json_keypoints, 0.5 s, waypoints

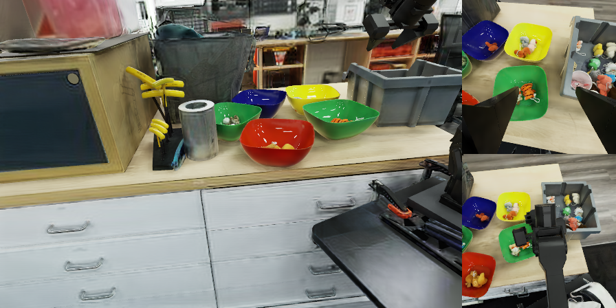R 355 -126 272, 62 -12 -78, -21 -98 -1, 77. Camera -187 581 387, 81 -33 -48, -41 -91 -6
{"arm": {"points": [280.8, -111.4, 365.4, 365.2, -78.1, 273.2, 345.3, -173.0, 271.7]}}

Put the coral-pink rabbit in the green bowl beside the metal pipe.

{"arm": {"points": [327.7, -284.5, 323.2, 383.8, -275.7, 208.4, 341.4, -354.2, 216.6]}}
